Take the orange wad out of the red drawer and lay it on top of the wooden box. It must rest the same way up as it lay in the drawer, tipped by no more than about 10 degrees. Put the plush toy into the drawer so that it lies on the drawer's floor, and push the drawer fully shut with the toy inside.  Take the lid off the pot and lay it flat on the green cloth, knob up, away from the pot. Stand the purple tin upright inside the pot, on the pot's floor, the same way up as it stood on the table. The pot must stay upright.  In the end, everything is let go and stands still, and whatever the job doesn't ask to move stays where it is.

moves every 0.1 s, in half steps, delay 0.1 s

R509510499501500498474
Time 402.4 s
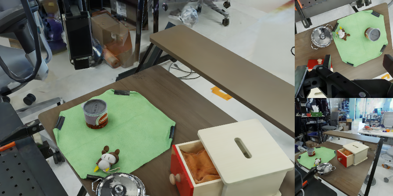C540 R475566351493598517469482593089e379461287

R515518499500500496474
R535542498499502491478
R553560496499502487488
R553562494497502486500
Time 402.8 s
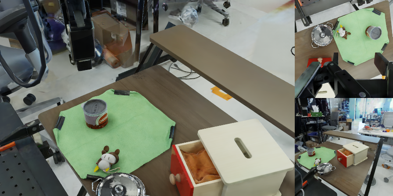C540 R477568352495598517470482594064e381460288

R561570491497502484500
R566572488496502482500
R573576489496502482500
R555558489497500486500
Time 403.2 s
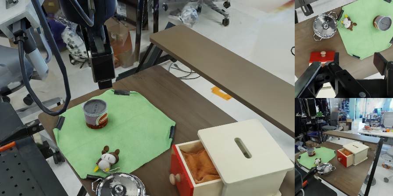C540 R485578352503599517471485595063e388460293

R557560489497498486500
R562562489496498483500
R571568488497500480500
R555556489497500484500
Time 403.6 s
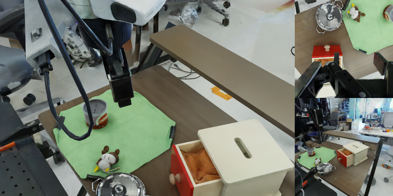C540 R492587351510598516472487595063e396460298

R558562488495500485500
R562564489496500483500
R572568491496500482500
R560554493497500486500
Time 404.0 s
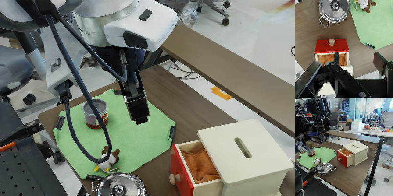C540 R499596350517597515473490596063e405462303

R565558492497500486500
R571560492496500483500
R579568493497500480500
R566556495497498484500
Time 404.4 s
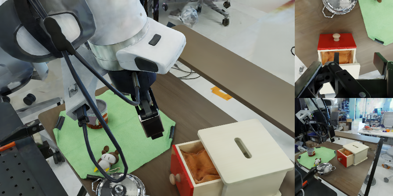C540 R506605350524596513474493596063e414466309

R566560495497498486500
R565556497497498486500
R564550500497500484500
R555544501499500487500
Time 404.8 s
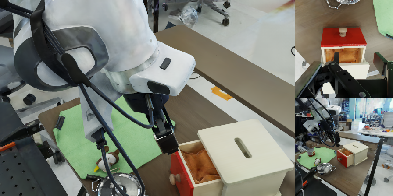C540 R513613348530595512474496597063e424471314

R549538499498500489500
R545530500497500490500
R541524498499500491500
R537518499499500491500
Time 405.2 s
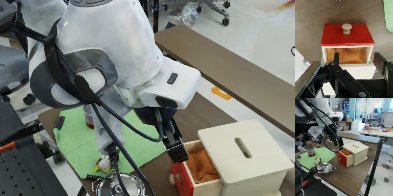C540 R518619348534593511474498597063e430476318

R532516499499500491500
R528512500498500493500
R529510498500500494500
R528510500500500494500
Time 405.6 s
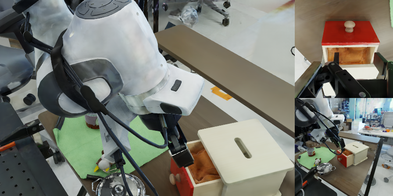C540 R521622348536593510475499597063e433479319

R526508499500500494500
R522506500500500494500
R517502500
R515500499
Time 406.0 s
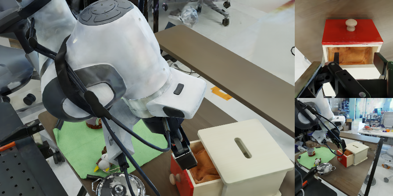C540 R522624348537592510475500597063e435480320

R515496499
R513496499
R511496498
R507498498
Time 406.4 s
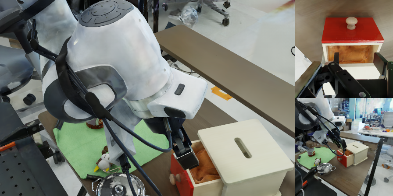C540 R523624349539592511475500597063e435481321

R505500498
hold
hold
hold
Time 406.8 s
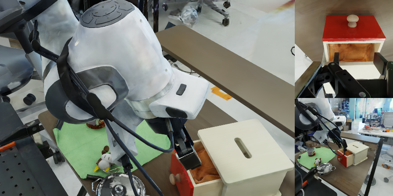C540 R524624348539591511475500597063e436481321

hold
R507502503
R516506504
R531516507
R543526510
R539538510
R528546510
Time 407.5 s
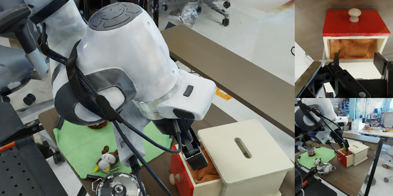C540 R529625349540591510475500597063e438484321

R513544511
R505536510
R502522511501496503510
R500510511502496501510
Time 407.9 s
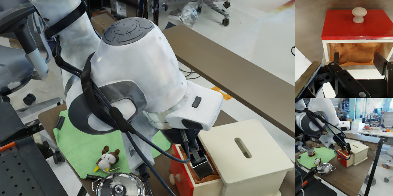C540 R531631349540591509475501597064e442488323

R501502509502496501507
R499498508
R499498508
R497498507
